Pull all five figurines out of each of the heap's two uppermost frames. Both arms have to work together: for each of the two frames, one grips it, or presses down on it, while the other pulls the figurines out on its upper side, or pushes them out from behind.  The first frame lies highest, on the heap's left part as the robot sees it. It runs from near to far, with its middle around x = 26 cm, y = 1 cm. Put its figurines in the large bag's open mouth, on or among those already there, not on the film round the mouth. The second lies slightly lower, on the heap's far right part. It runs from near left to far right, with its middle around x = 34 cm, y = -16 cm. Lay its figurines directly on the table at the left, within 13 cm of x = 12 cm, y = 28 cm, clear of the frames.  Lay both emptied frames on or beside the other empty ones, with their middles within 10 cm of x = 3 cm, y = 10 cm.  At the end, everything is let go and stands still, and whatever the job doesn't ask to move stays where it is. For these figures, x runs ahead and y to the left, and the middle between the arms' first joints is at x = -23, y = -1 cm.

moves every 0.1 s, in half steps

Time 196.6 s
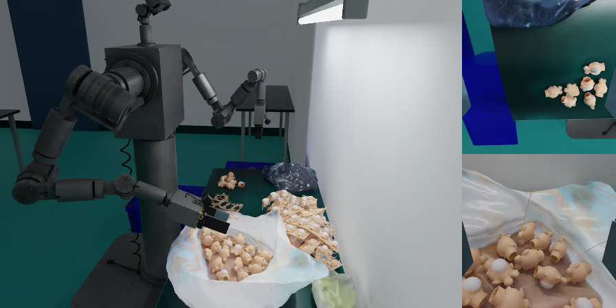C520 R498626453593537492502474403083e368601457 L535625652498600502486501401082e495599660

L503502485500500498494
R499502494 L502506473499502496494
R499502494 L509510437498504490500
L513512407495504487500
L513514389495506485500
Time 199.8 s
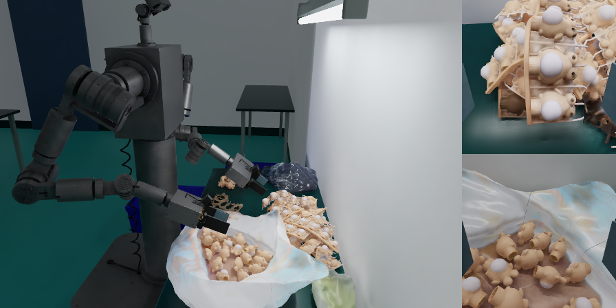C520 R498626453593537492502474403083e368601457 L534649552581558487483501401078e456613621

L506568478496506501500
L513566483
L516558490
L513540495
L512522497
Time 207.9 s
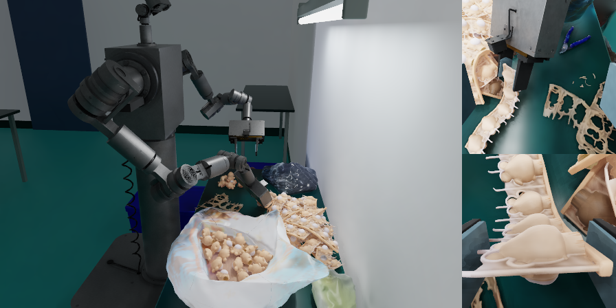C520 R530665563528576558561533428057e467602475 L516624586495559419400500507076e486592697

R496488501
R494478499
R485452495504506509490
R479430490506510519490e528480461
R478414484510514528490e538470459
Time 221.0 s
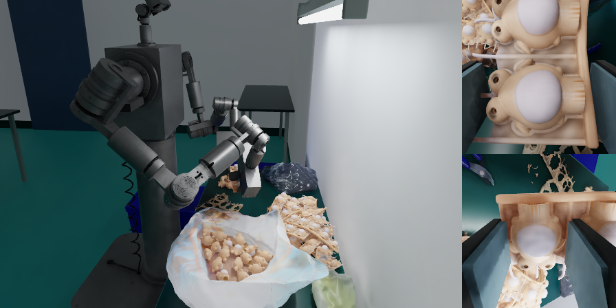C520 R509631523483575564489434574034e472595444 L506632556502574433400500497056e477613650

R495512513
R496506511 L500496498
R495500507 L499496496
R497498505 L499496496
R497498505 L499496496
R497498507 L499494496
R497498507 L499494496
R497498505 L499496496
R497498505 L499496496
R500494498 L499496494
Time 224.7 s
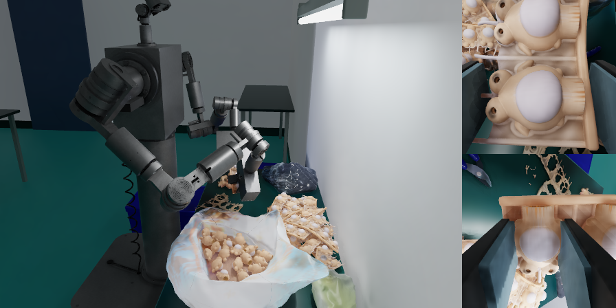C520 R508632522482572567489431571025e469596442 L506631555502573432400500497056e477613650

R506476478
R509464445490502500490
R508456414481506498490
R501472391466510493490
R492492377453512492490
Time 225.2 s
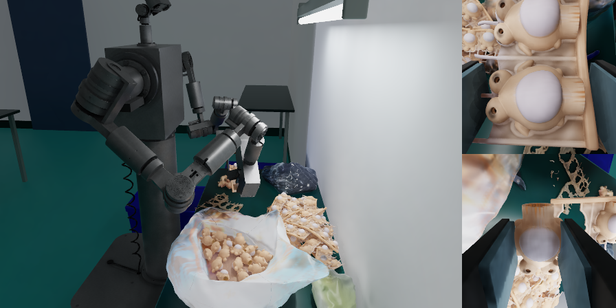C520 R508624503487583554492445583025e471590433 L506630555502572431400500497056e477613650

R489498372449512491490
R487498372449514491490e492480465
R485504372449514491490e488488474
R486508376451512492490
R482538389462510494490
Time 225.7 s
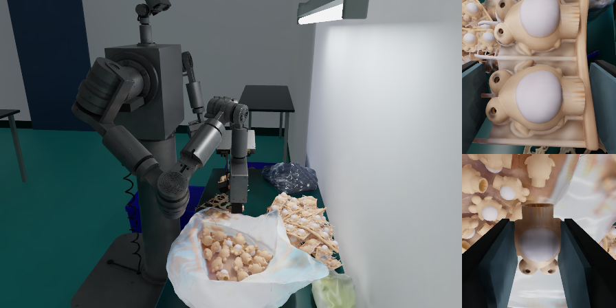C520 R505625472497599514499485599025e469585423 L506630555502572431400500497056e477613650

R481566404471508496490
R477576433484504499490
R481574461e445536489
R487554478e461530498
R489536488
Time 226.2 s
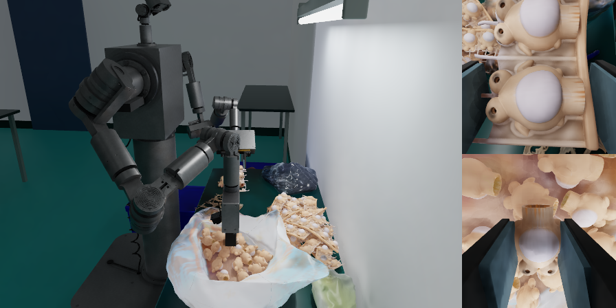C520 R501642456500600501502499600025e456591418 L506630555502572431400500497056e477613650

R495516495
R498504498
hold
hold
R500500500500500500514
R500500500500500500510
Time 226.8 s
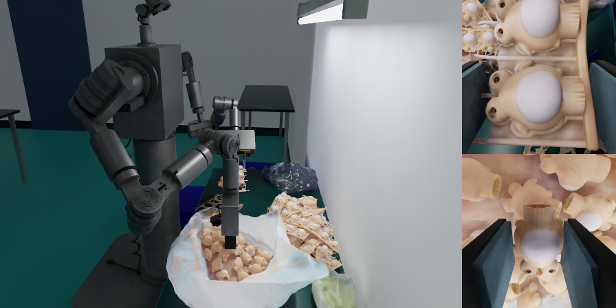C520 R501643455500600501502499600033e455592418 L506630555502572431400500497056e477613650

R500500500500500500505
hold
hold
hold
hold
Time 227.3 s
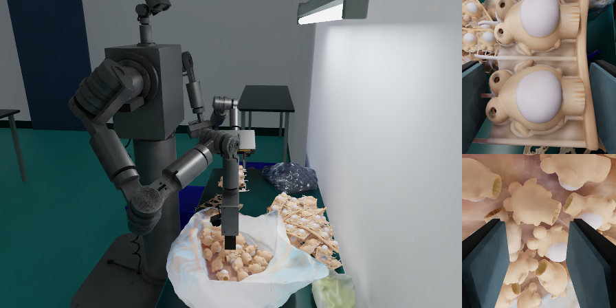C520 R501643455499600501502499600035e455591418 L506630555502572431400500497056e477613650

R503486503
R506470507
R514434515
R519404522
R524394544504498499500
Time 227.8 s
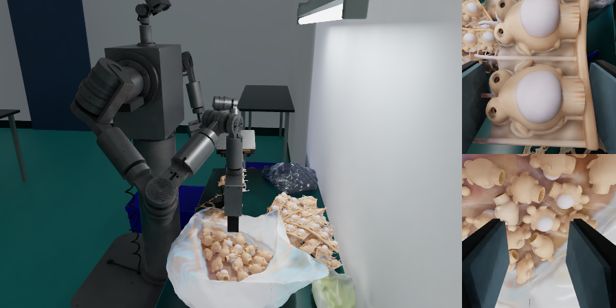C520 R503628459499600501503499600035e464587421 L506630555502572431400500497056e477613650

R525396560508496498500e576474557
R521424590518494500500e562492570
R515454617527492502500
R511476625531490503500
R507488625531490503500
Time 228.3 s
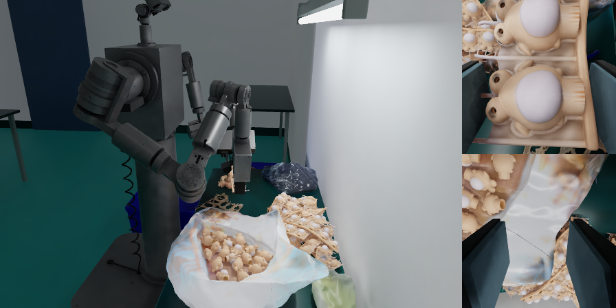C520 R507613485496598521496479598035e478585437 L506630555502572431400500497056e477613650

R505494626532490505500e512528575
R503494626532490505500e509530580
R501496629532490505500
R502498624532490505500
R499518598523492503500
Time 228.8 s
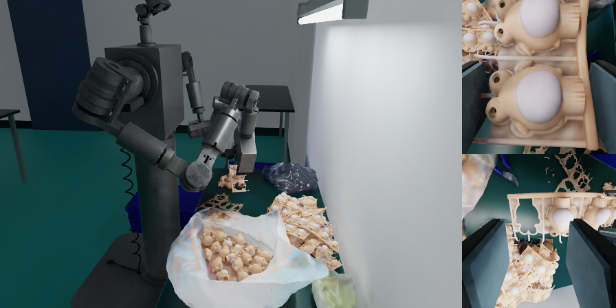C520 R508612516490588546490453588035e479590453 L506630555502572431400500497056e477613650

R495536573513496501500
R493534542
R494526522
R498514509
R498504502
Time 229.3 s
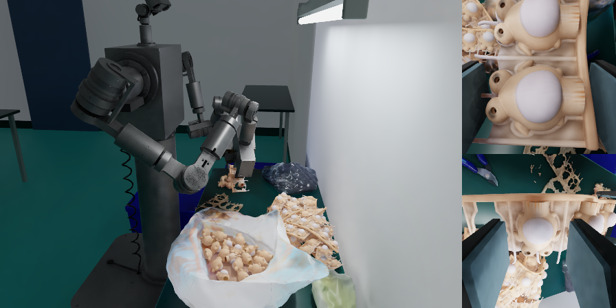C520 R507619526488585551489448585035e476594458 L506630555502572431400500497056e477613650

hold
hold
R497514507
R497528513498502502500
R497530513
R495526513
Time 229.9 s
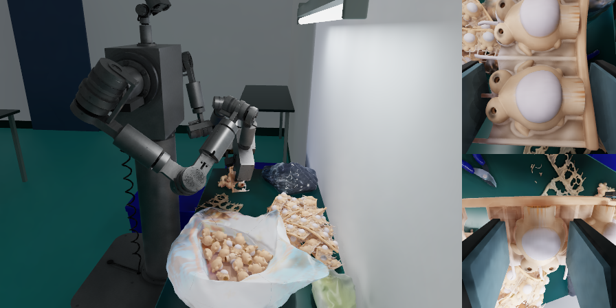C520 R507624529488586550491448585035e475596459 L506630555502572431400500497056e477613650

R496514509
R498504502
hold
hold
R500500500500500500466
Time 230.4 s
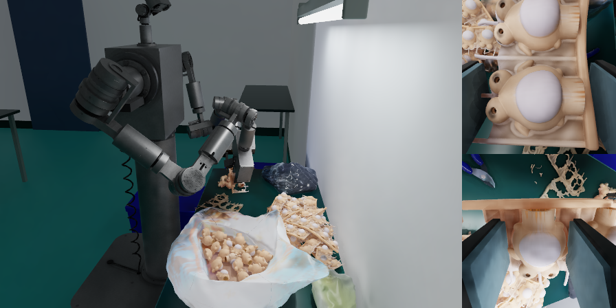C520 R507625529488586550491449585030e474597460 L506630555502573432400500497056e477613650

R500500500500500500466
R500500500500498500476
R500500500500498500476
R500500500500500500476
R502484491
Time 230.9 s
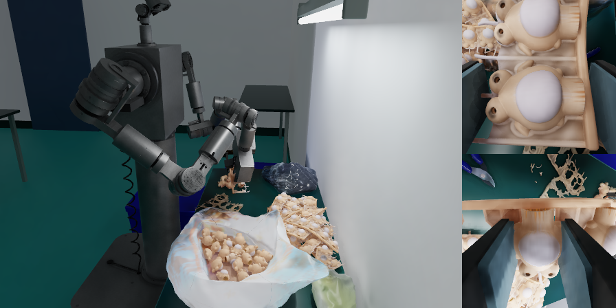C520 R507625529488586550491448585025e475596459 L506630555502573431400500497056e477613649

R504470483
R512458450493502497490
R514450421489504496490 Le484506485
R516472392481506496490 Le482508483
R515498372472508496490
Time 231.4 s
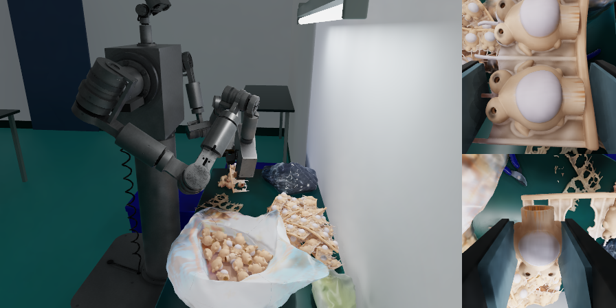C520 R509617510490591541491459591025e478591451 L506630555503572431400501497056e476613648

R514506366471508496490
R512506366470508494490e490494453
R512508366472510494490e487496458 L500500500506500499490
R512506368472510496490 L502500500510502500490
R510512367471508496490 L504498499520506500490
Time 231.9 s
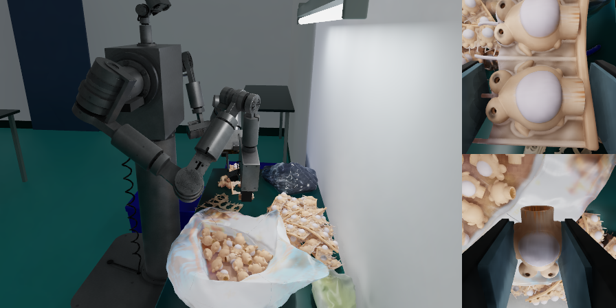C520 R512619475497599515498485599025e475589437 L506630555502577436400501498056e478612645

R510518367472508494490 L508498500528506496490
R502552385479506496490 L509494496532508495490e546458437
R493582403484506499490e438534460 L509494496536510496490
R486590435492504502490e438540479 L509492496536510496490
R484588463 L510494498534510497490
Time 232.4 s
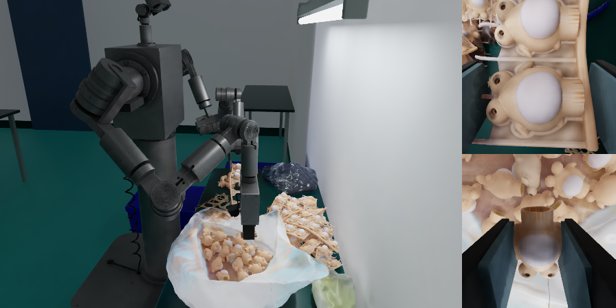C520 R513636450501600500501500600025e463593426 L508630555500593463400503507056e490600630

R487562478 L507494496528508498490
R489538486 L505494495524506499490
R496518493 L503494495516506499490
R497506497 L502494498508504498490
hold
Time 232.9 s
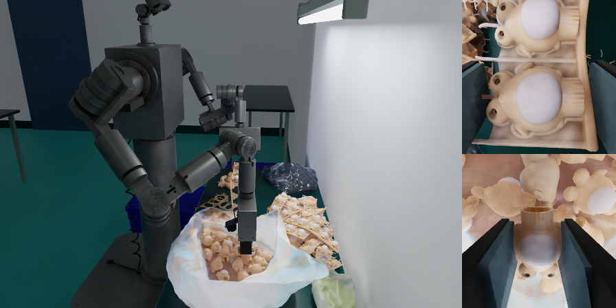C520 R511643448500600501501499600025e458595425 L509630555500598479401503511056e494592622

hold
hold
hold
R500500500500500500540
R500500500500500498540
R500500500500500500540
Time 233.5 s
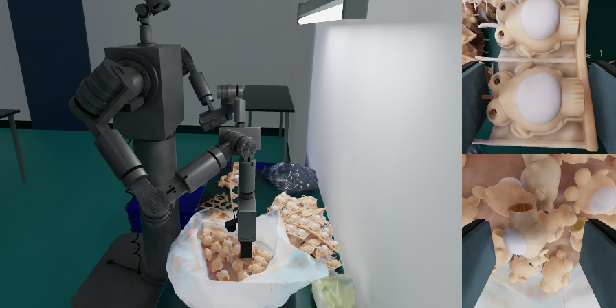C520 R511643448500600500501500600061e458595425 L509629555500598479401503511056e494592621

R500500500500500500521
hold
hold
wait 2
R501484506
R504468509
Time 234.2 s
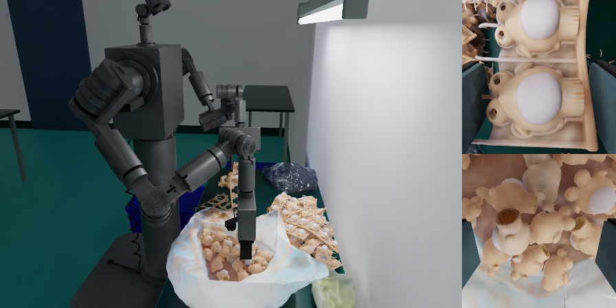C520 R511641448500600500502500600074e460595425 L509629555500598479401503511056e494592621

R511436522
R515408533500498500500
R514406563503480495500
R511414588506464490500
R501448608510448490500e539498557
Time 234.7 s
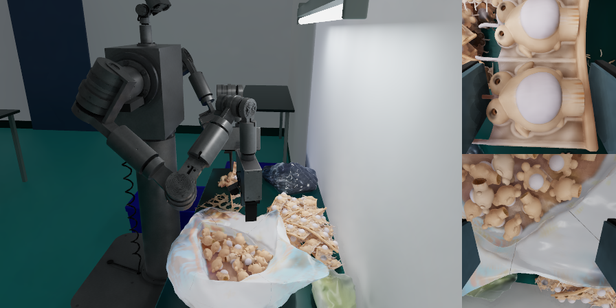C520 R513620463503600503483497598074e472589433 L509629555500598479401503511056e494592621

R496476622514436487500e523512560
R489492627515432486500
R486496626514432487500
R486496626514432487500
R486496626514430487500
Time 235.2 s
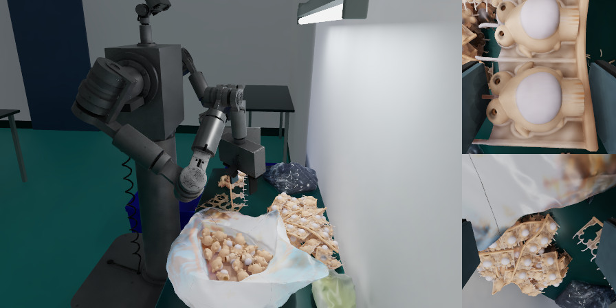C520 R510618497508598520427492568074e477590447 L509629555500598479401503511056e494592621

R486496626514430487500e510508567
R486496626514432487500e509508572
R486500624514434487500
R486502616512438487500
R490526586509458492500
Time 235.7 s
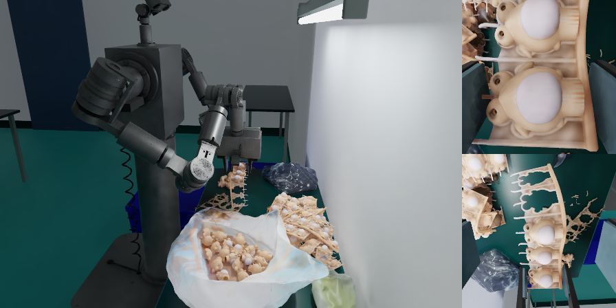C520 R507618529503593536401498513074e480591461 L509629555500598479401503511056e494592621

R495546562505476497500
R497542533502490500500
R497530515
R499516504
R498504502
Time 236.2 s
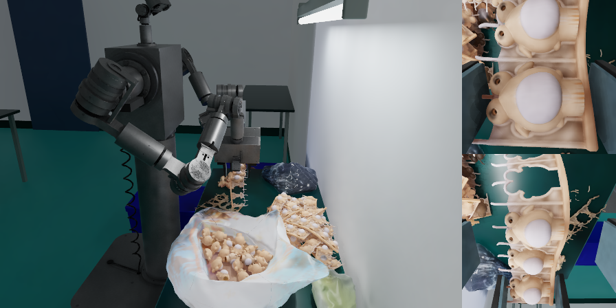C520 R506626535501593537400499506074e477594465 L509629555500598479401503511056e494592621

hold
hold
R501510504498502500500
R502520508498504500500
R501532514498504502500
R501542516498504502500
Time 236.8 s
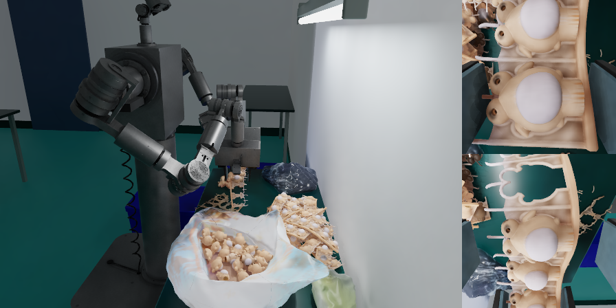C520 R507631537501593536400498509074e476595466 L509629555500598479401503511056e494592621

R501534512
R498520509
R499508504e502498491
Re504496489
hold
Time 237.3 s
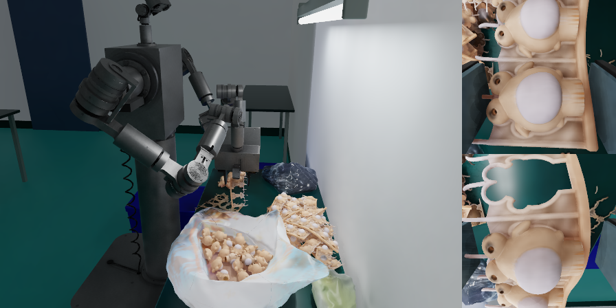C520 R507635539501593536400498509074e475596466 L509629555500598479401503511056e494592621

hold
hold
R500500500500500500460
R500500500500500500460
R500500500500500500460
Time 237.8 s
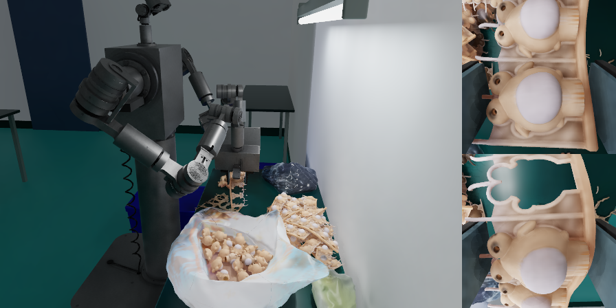C520 R507635539501593535400498509056e475596466 L509629555500598479401503512056e494592621

R500500500500500500460
R500500500500500500460
R500500500500500500460
hold
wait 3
L500500500500500500522
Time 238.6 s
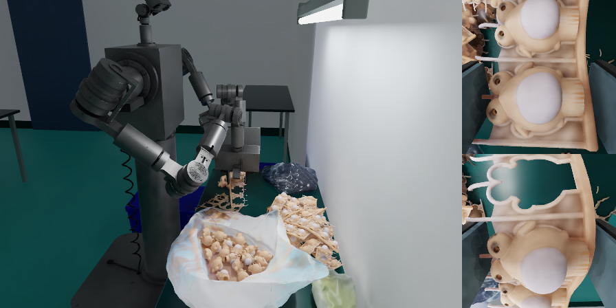C520 R507635539501593536400498509056e475596466 L509629555500598479401503512058e494592621

L500500500500500500522
L500500500500500500516
hold
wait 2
L501484504
L499466506
